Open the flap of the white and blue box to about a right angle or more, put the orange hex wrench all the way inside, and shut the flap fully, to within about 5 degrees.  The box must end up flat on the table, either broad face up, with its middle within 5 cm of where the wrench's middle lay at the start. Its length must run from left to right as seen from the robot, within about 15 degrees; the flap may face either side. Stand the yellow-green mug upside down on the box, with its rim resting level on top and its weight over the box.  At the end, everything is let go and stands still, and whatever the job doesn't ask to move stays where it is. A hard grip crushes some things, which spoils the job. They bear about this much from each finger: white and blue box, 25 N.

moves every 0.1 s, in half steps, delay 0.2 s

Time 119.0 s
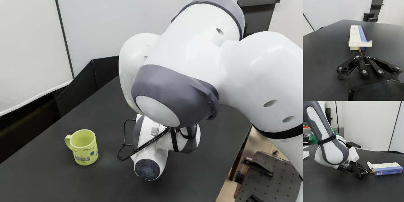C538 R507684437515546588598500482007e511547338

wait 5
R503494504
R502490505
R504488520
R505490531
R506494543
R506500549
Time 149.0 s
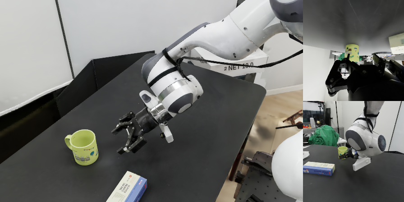C538 R462670405419554475530501405087e578548385

R455484521499506522500
R459482521500506518500
R464480521501504516500e526552515
R467482522502504514500e527552513
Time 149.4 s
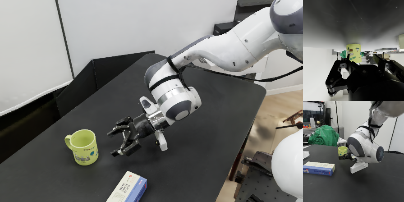C538 R457673405414544475526497404087e583559391

R470482521503504512500
R472484522503504512500
R478482523505502513500
R483478523506502511500e531538505
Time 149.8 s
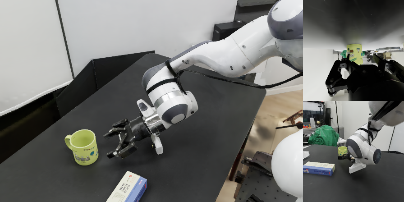C538 R453674405412542476524496403087e584565392

R489474524506500511500e531530504
R491470524506500511500
R493468525504500511500
R493468525505502509500
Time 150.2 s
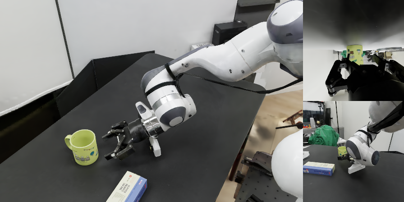C538 R452676404412540477524496403087e585569393

R493472519504502506500
R497482512
R499494502
R500502496
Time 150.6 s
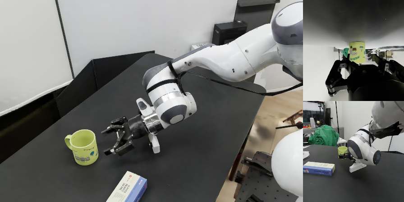C538 R451672408410538478523499403087e587570393

R499504493
R500504496
R500502496
hold
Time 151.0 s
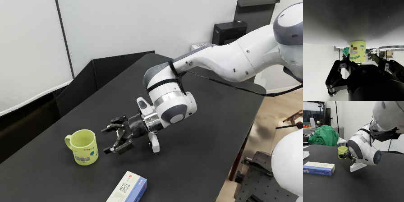C538 R451671408410537478523499403087e587571393

hold
R479506497
R459512498
R444514498
R434516500
R447514504e467542509
R454512505e477542507
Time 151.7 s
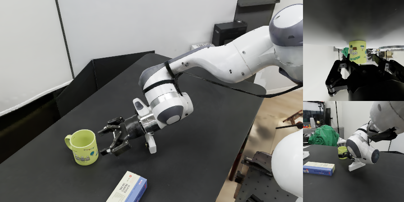C538 R447672406410537478524499403087e585572394

R460508506
R470506508
R471506506
R471506504
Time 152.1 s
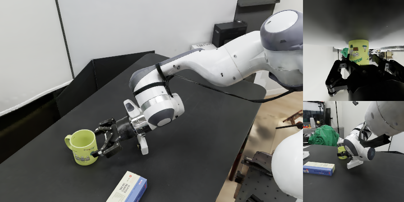C538 R440673405410538478524499403087e581576395

R471506502
R477506502e488524503
R477506502e488524501
R476506500
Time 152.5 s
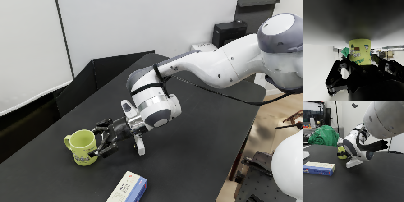C538 R438673405410538478524499403087e580578395

R476506500
R480508500
R484508501
R488508503
